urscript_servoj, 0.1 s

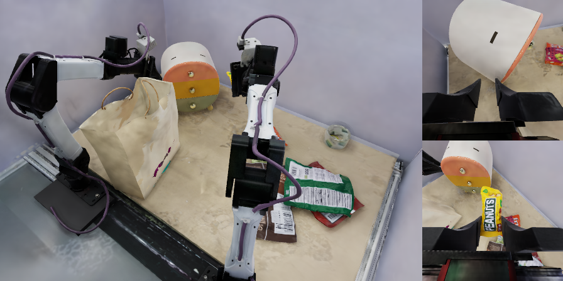R joints 25 110 106 -24 -22 -11, 475 -16 279, 58 69 -44, 76 -65 -1, 46. L joints 12 87 58 4 22 10, 450 343 196, 90 -19 -40, -21 -98 1, 34. Camera -184 -364 819, 56 39 -73, 58 -82 0
servoj([0.4385, 1.9156, 1.8526, -0.4168, -0.3862, -0.1876]) # right
rq_move(122) # right
servoj([0.2145, 1.5108, 1.0107, 0.0744, 0.3876, 0.1661]) # left
rq_move(156) # left

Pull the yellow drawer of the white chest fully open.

rq_move(152) # right
servoj([0.2885, 1.4891, 0.9505, 0.1212, 0.5090, 0.2044]) # left
rq_move(255) # left
